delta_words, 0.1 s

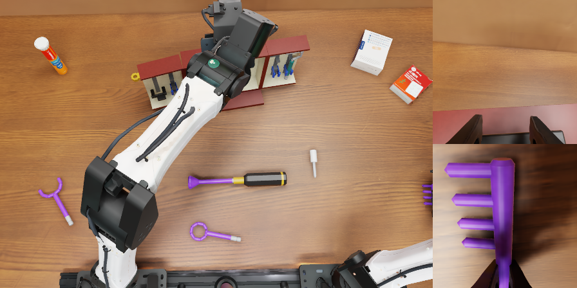R 540 904 128, -1 99 -13, 100 -1 -9, 10. L 15 666 461, -8 62 78, 99 0 10, 36. Camera 919, 0 95 32, 100 0 0

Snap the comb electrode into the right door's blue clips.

R right 2 up 5 near 1 tipaway 0 close 10 L right 0 tipaway 0 close 5
